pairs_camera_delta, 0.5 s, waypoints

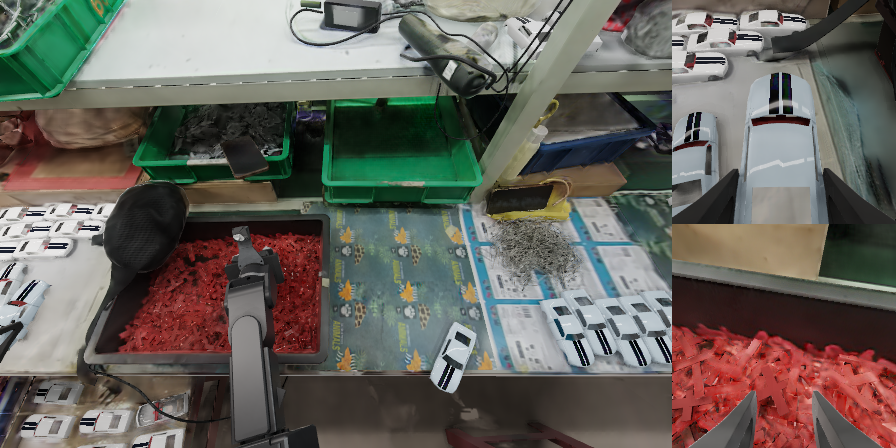R -173 65 620, -17 -38 91, 97 -21 10, 34. L -628 194 520, 11 -43 90, 99 8 -8, 51. Camera 634, -4 -52 -85

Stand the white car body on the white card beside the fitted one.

R: position x=+0 y=+0 z=+0 grip=+2 | L: position x=-25 y=+19 z=+61 rotation rx=-1.1 ry=-2.2 rz=-4.6 grip=-13
